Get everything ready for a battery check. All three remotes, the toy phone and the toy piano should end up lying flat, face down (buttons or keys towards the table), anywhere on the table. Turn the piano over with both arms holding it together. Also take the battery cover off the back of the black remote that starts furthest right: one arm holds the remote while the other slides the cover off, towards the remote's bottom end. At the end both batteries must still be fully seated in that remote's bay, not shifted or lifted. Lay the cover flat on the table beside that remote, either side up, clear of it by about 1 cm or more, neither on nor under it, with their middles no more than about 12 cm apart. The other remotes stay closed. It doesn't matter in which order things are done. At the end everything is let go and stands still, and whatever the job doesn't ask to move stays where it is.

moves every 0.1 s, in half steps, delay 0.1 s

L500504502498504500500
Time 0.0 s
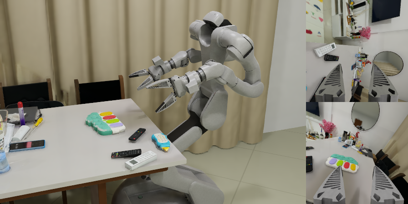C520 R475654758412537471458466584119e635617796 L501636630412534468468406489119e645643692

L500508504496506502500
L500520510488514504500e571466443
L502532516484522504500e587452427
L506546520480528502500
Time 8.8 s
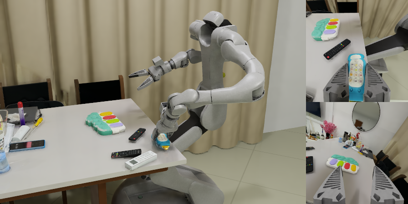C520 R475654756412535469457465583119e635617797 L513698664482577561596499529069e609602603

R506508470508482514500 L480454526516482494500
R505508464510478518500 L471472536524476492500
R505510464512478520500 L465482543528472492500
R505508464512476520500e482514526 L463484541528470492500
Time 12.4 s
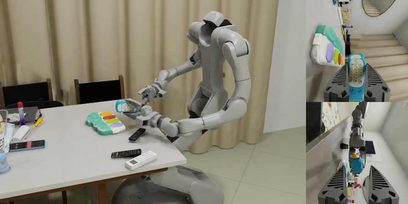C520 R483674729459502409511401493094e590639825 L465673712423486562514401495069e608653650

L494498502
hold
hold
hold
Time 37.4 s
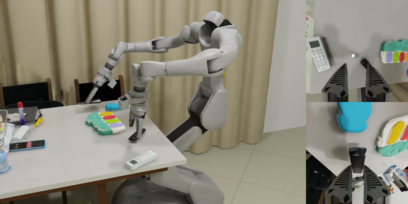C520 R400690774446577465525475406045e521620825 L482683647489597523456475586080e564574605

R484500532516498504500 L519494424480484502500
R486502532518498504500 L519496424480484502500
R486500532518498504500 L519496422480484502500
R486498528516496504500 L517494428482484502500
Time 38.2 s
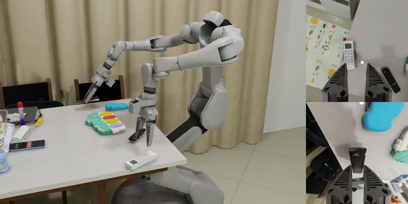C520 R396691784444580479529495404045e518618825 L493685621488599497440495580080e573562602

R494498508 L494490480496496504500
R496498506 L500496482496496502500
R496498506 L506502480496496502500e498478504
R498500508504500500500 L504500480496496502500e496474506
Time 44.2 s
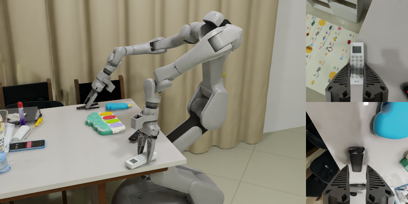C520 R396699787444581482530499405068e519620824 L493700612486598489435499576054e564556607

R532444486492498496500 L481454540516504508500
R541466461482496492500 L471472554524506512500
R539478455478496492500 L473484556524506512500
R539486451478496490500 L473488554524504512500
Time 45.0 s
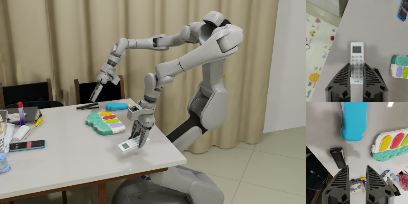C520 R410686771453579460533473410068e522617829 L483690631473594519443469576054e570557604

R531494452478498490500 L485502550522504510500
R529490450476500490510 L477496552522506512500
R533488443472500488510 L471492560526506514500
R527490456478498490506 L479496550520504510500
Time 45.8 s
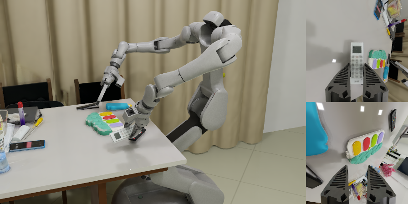C520 R422682750466566433529440425076e525622827 L472687654460577549456437563054e569566603

R521484458474502488500 L477492558524500512500
R517486462478502490500 L475490554522500512500
R517486464478502490500 L471488552522500512500
R519484460474502488500 L465482559524500514500
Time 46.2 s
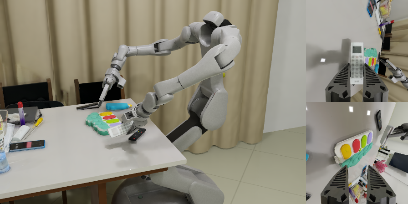C520 R426680742470557424523427436076e525625826 L468685665455565561461424552054e566572604

R517484466476502488500 L469484554520500512500
R517484466476504488500e506508498 L471486554520498512500
R517484464476504486500e508510496 L465480559524498514500e486546508
R512492474480504488500 L471484554522498514500e488546510
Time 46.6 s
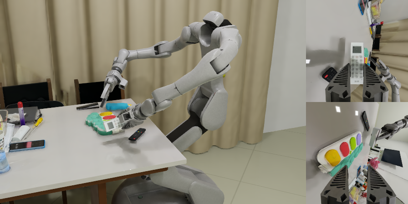C520 R430676734473545415516415450076e526628824 L461681676449550570468413539054e562578606

R512486470478502488500 L479492554522498510500
R517482462474502488500 L471484560524496512500
R513482466476504488500 L467478555522496512500
R516486468478504488500 L469480556522496512500
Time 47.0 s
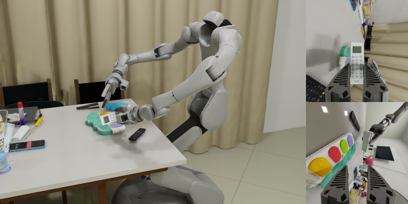C520 R433673727474533409508407464076e527631821 L455677687444534576476406524054e559586608

R514486468476504486500 L463472559524496514500
R514488470478504488500 L467476557522496512500
R514492474482502490500e508512494 L473480548520496510500e486548524
R510492478484502490500e506508496 L475482540516496510500e490544520
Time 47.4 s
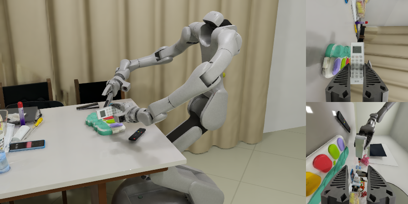C520 R436670721475521405500402479076e529635818 L449672697440517578484402509054e554594613

R500490486486504492500 L485494534514496506500
R498486488488504496500 L486492528510498506500
R500492490492504496500 L484486522510498506500
R502498492494502496500 L486488516508498504500
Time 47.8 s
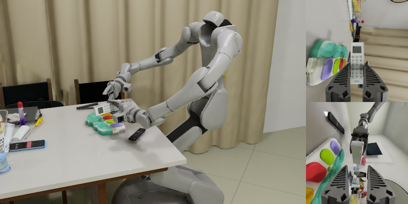C520 R437668717474513404495401488076e530636817 L446670703438507578488401500053e552600617

R502500494496502498500 L490492514506498504500
R500498496496502498500 L488488510504498504500
R500498496 L490490510504498502500
R498496496496502498500 L490488508504498502500
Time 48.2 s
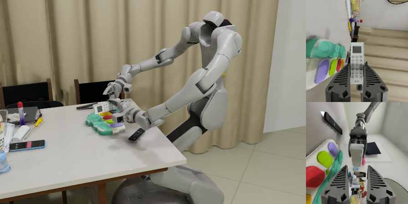C520 R438668716474511404493401491076e531637816 L444669706437504578490401497053e551603619

R500498498496502498500 L490488508506498504500
R500498498496502498500 L488488508506498504500
L492494506
L494494502
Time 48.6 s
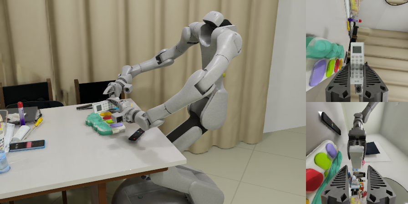C520 R438667715474509404492401493076e531638815 L443669707436501577491401494053e550604620

R496500502 L494492500
R496500502 L496492500
R496500502 L496492500
L496492500
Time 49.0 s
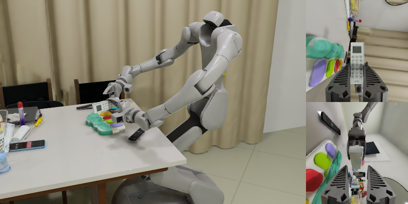C520 R438667715473509404492401493076e531638815 L443669707436501577491401494053e550604621

L496494500
L498496500
hold
hold
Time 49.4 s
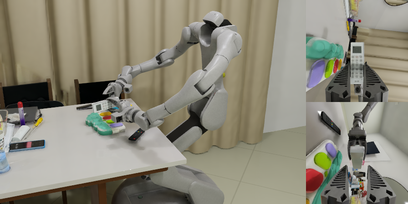C520 R438667715473509404492401493076e531638815 L443668707436500577492401493053e550604621

hold
R498500492
R496502484
R494506468
R493508460
R494506468
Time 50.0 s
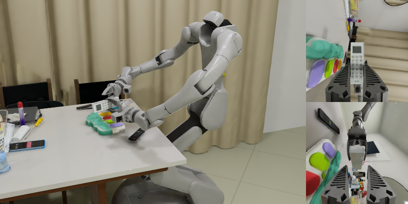C520 R437668711473508404491401494076e531639813 L443668707436500577492401493053e550604621

R496506474
R496506476
R498506478
R498506482
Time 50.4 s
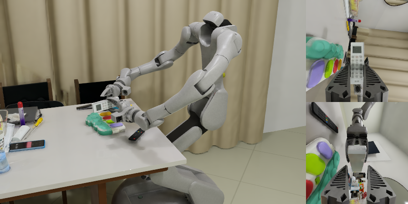C520 R436668707473508404491401494076e530640810 L443668707436500577492401493053e550604621

R498508486
R498506486
R500506486
R500506488
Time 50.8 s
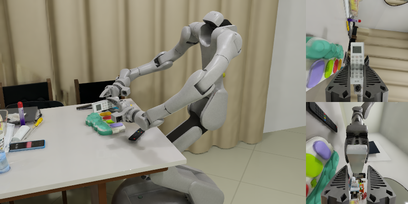C520 R435668704473508404491401494076e529641808 L443668707436500577492401493053e550604621

R502506492
R502506492502498500494
R502506490502498500494
R502506492502498500488
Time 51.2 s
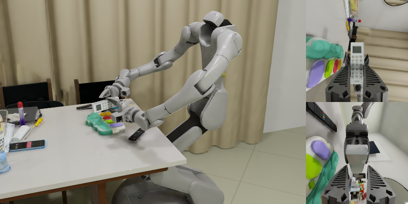C520 R434668703473508404491401494073e528641807 L443668707436500577492401493053e550604621

R504506496502498500488
R504506498502498500488
R506506496502498500488
R506504496500498500488
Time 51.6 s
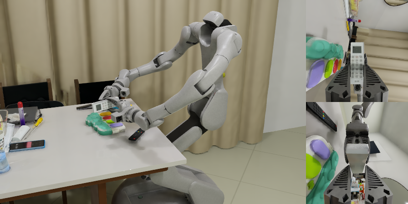C520 R434669703473508404491401494055e528641807 L443668707436500577492401493053e550604621

R506502496500498500488
R506500498500500500494
R506500498500500500494
R506502498500498500494
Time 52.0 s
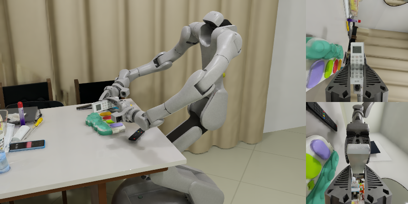C520 R434669702472508404492401494052e528641807 L443667707436500577492401493053e550604620

R504500498500498500504
R504500498
R504500498
R504500498
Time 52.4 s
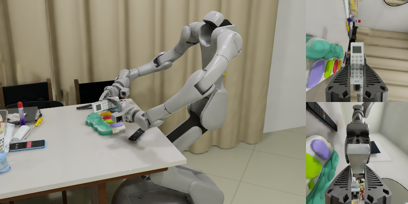C520 R434669702473508404492401494052e528641807 L443667707436500577492401493053e550604620

R504500498
R504500498
R504500498
R504500498
R504500498
R504500498
R504500498
R504500498
R504500498 L500500502500500500522
R504500498 L500500502500500500522
L500500500498500500515
hold
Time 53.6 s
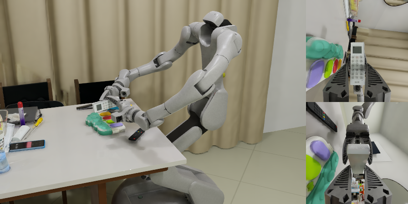C520 R435669702473508404492401494052e528641807 L443667707436500577492401493072e550604620

hold
hold
hold
R492502510
R486502518 L502502498
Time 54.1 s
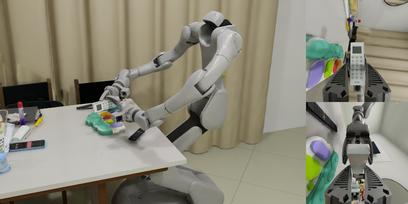C520 R435669702473509404492401494052e527640807 L443667707436500577492401494074e550604620

R471500534506500504500 L506502494
R459500551512500508500 L508500492
R453504559520500516500 L512500488
R455510561528500520500 L516502488
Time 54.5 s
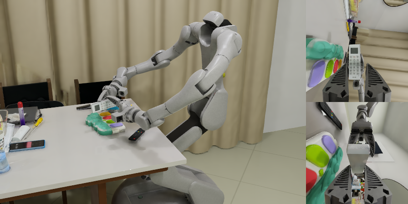C520 R430672709474514405495401487052e524637808 L443667706436500577492401494074e551604619

R457512559530500522500 L522502484
R457512559532500524500 L524500482
R459510557532500524500 L526500476
R461512555532500524500 L528500474
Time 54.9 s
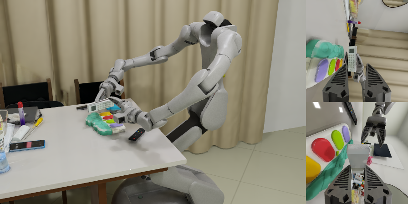C520 R423676721472531409508407466052e521632813 L446667702436500577492400494074e553603617

R459512555532500524500 L528502468498502500500
R457510555532502524500 L523504464494502502500
R459508555532502524500 L515506464490502504500
R461508555532500522500 L511506466488504504500
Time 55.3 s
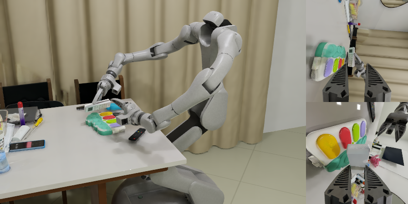C520 R417681731466547418522419445052e520628818 L450668695436502577493400497074e557601613

R463510555534500521500 L507506466486504504500
R461508551534500521500 L505506466486504504500e516492486
R465508549532500522500 L504506468486502506500e516494488
R467510549532500520500 L508514468486502504500
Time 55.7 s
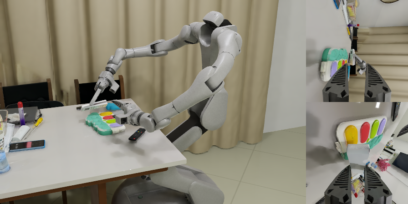C520 R410685742459560431532439428052e521624822 L451668689438507578497400507074e559598611

R469510546534500519500 L506514470486502504500
R469510544534500519500 L502506472486502504500
R467506541534498519500 L502508474488502502500
R469506540534500517500 L502506478490502504500
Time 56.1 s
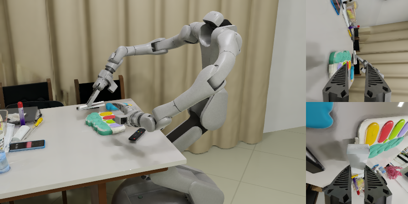C520 R405688752451569447539463416052e521622824 L452670683438512578500401516074e560596610

R467502539534500519500 L504508482490502502500
R471506538534500519500 L502506484492502502500
R472514528528500516500 L502504488494502502500
R478518520520500512500 L502504492
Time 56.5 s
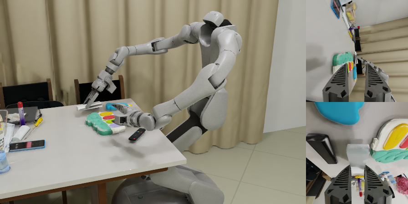C520 R400692760443574465542489410052e521622824 L451671680439516578502402522074e561594609

R482516512514500510500 L504504496
R484510508508500508500 L504504498498502500500
R490510500 L506504502
R494512498 L504502504
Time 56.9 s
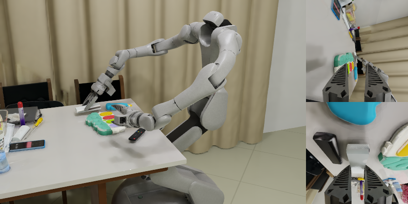C520 R397696763439574472542500409052e521623823 L451671678439516577503403523074e560594609

R498512498 L506504504
R498510500 L506504502
R496510500 L506504502
R496510500 L504502502
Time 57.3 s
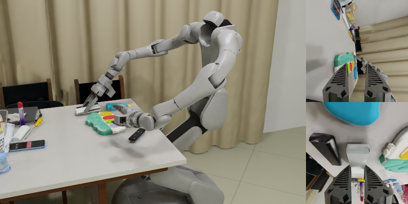C520 R397699763439574472542500409052e521624822 L452671679439517578503403523074e560594609

R498508498
R498506498
R498506500
hold
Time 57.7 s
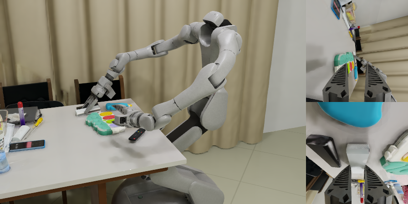C520 R397701763439574472542500409052e521625822 L452671679439517578503403523074e560594609

hold
hold
hold
hold
hold
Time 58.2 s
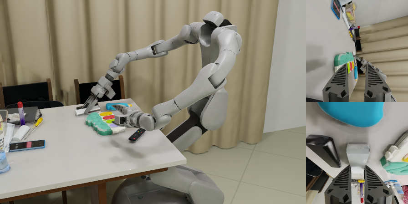C520 R397701763439574472542500409052e521625822 L452671679439517578503403523074e560594609

R500498500500500500523
R500500500500500500523
R500500500500500500516
hold
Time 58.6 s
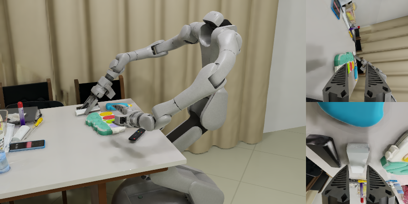C520 R397701763438574472542500409071e521625822 L452671679439517578503403523074e560594609

hold
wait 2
R502490502
R506480502
R514454508
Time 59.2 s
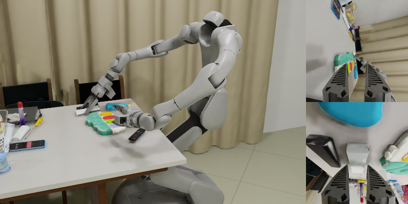C520 R397700763439574471542500409073e522624823 L452671679439517578503403523074e560594609

R522434514
R538448493502494496500
R552472471502486494500
R551478461500486494500
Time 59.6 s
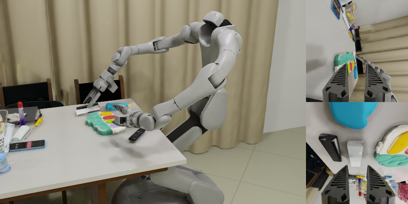C520 R403690762440574470545499411073e523620827 L452671679439517578503403523074e560594609

R551482455500486494500
R553488451502484492500
R549488449500484492500
R549488445498484494500e496510490
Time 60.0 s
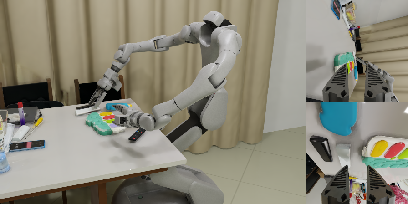C520 R413688753448577464554497416073e522618828 L452671679439517578503403523074e560594609

R555492443498484494500e498512488
R557498445500484494500
R557496447500484496495
R555494447500484498495
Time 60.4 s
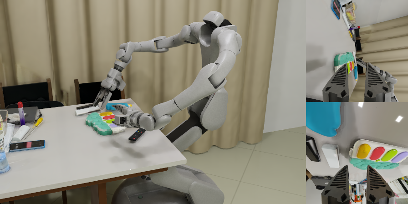C520 R423687742455579458562494422072e522620827 L452671679440517578503403523074e560594609

R557496451500486496500
R559500453500486498500
R559498451500484500500
R559500453500486500500
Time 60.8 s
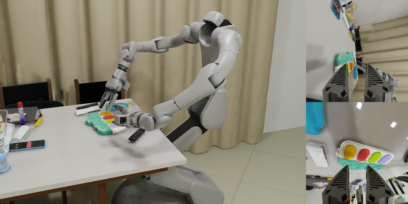C520 R434686732460579453570493429068e522621826 L452671679440517578503403523074e560594609

R559500455500486500500
R565502453500486500500
R563504455500486500500
R563504455500486502500
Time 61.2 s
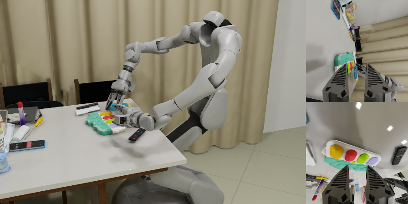C520 R445685723464578449576493436068e523622826 L452671679440517578503403523074e560594609

R563502455500486502500
R561500455500486502500
R561500455500488504500
R563500455500488504500e504504498
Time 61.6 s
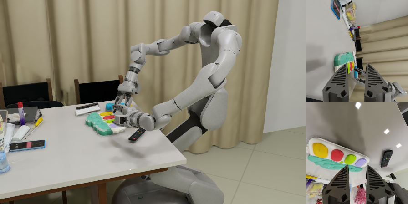C520 R457685714467578446582495443068e524624825 L452671679440517578503403523074e560594609

R563502455498486502500e502504498
R553490455498486504500
R555492455498488506500
R559496455498488506500
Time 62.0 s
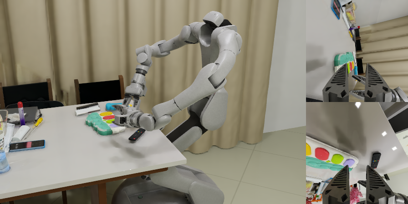C520 R469686705471577443587496450068e525626824 L452671679440517578503403523074e560594609

R557498459498488504500
R551498463500488504500
R542498471500490504500
R530496476500492504500e494502492
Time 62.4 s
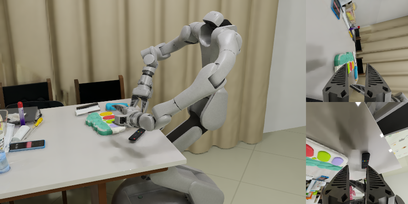C520 R480686697474575440590498457068e526630821 L452671679440517578503403523074e560594609

R524498482500494504500e492498496
R506490486
R506492490
R508496490
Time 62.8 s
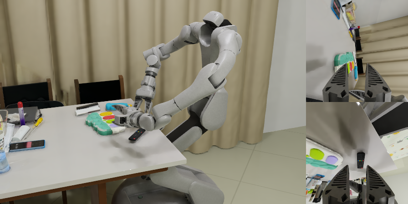C520 R484686694474575439592499460068e525630820 L452671679440517578503403523074e560594609

R514498490500496500500
R512498492e492494500
R510496492
R504492492498498504500
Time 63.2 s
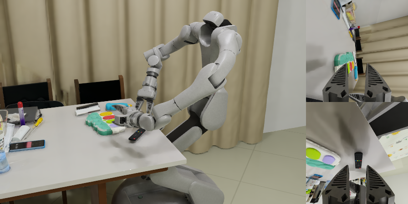C520 R487686692475575439592499462068e525631819 L452671679440517578503403523074e560594609

R506494492
R510500494
R508500496
R504500498
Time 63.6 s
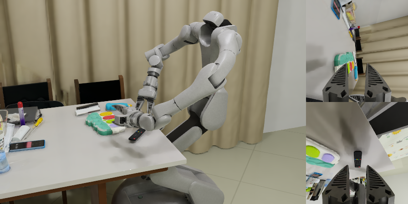C520 R488685691475574438593500462068e525631819 L452671679440517578503403523074e560594609

Re494492502
Re494492502
R496494500
R498496500
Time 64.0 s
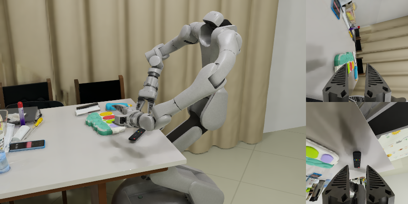C520 R488686691475574438593500463068e524630819 L452671679440517578503403523074e560594609

R498496500
hold
hold
hold
hold
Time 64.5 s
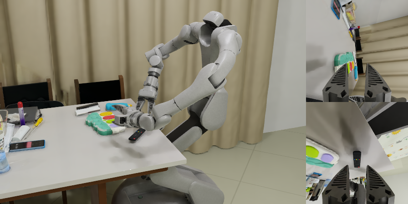C520 R488685691475574438593500463068e524630819 L452671679440517578503403523074e560594609

hold
R498508498
R496514494
R496532488
R496544482
R498546482
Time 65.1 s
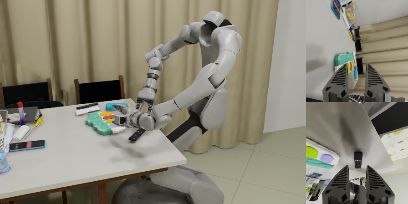C520 R486688690474574438593501462068e525631818 L452671679440517578503403523074e560594609

R500542486
R502532490
R504526492
R504524492
